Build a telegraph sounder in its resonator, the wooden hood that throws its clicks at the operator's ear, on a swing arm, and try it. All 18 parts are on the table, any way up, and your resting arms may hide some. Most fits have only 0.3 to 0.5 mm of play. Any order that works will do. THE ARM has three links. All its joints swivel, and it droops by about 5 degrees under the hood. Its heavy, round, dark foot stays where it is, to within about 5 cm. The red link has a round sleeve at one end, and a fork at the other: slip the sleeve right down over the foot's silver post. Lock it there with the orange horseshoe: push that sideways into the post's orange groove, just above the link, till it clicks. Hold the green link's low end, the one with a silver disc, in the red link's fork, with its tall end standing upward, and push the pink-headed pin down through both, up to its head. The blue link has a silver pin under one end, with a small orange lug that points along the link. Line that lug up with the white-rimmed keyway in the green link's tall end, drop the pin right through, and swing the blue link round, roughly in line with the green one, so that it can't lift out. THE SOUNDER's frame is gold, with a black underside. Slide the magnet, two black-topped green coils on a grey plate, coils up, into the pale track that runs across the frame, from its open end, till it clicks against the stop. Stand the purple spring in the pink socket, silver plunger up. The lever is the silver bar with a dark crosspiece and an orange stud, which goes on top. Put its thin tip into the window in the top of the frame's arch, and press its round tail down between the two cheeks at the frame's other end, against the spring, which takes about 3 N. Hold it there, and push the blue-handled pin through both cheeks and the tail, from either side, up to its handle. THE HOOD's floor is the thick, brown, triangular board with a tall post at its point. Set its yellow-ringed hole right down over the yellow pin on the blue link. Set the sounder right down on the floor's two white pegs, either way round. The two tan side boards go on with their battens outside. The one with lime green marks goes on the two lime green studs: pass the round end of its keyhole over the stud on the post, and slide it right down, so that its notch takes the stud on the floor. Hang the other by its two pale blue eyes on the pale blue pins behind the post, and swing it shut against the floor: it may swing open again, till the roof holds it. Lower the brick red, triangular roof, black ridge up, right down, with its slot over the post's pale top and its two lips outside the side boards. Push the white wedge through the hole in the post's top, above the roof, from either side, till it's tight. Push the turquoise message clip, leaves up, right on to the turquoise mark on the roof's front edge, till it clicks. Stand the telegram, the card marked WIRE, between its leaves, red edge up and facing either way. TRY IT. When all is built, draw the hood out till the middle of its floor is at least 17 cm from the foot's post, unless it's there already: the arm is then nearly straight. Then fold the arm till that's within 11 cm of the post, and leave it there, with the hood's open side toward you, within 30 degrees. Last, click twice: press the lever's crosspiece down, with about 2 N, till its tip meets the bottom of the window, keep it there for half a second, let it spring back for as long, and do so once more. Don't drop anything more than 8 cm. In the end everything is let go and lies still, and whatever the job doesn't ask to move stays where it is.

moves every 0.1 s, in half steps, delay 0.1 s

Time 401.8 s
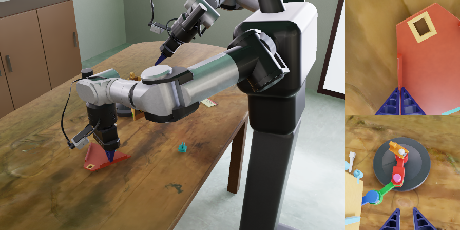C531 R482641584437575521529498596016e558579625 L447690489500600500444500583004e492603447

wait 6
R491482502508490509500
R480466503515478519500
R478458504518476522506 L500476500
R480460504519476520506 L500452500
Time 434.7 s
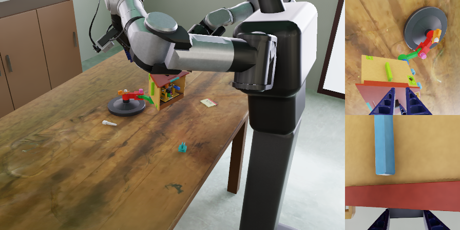C531 R492643570439550438575509434036e595599643 L462622543495594535438469573014e488575460

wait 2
R501502498
R501502498500500500514
R501500498500500500512
R500500500500500500510
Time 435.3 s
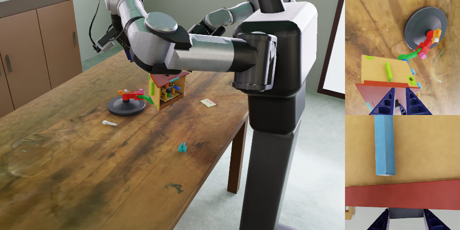C531 R492644570440550438575509434046e595599643 L462622543495594535438469573014e488575460

R498494499
R498494499
R498496499
R514484517 L490528505497510510500
R530472532 L482556511494520519500
R522484525e535514502 L491544508497514512500
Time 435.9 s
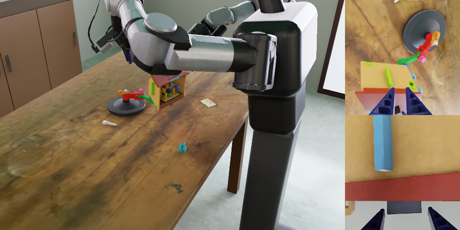C531 R495641573439550438575509434047e599598644 L460627544490594534446467577014e488576461

R522484523e535518500 L491540508495516511500
R531474530 L481554513492522519500
R520480525 L491542510494516513500
R508496507 L489542507494516513500
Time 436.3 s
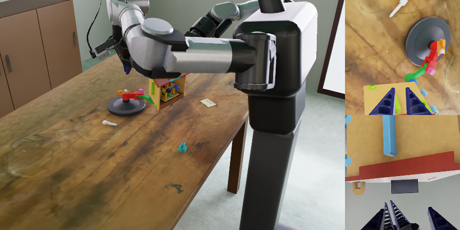C531 R500637578439550438575509434047e606599644 L458637546485594531459466585014e486580463

R502502499e505522497 L480554513492522519500
Re503528497 L493544508495514511500
L491542510495514511500
L480554513490522518500
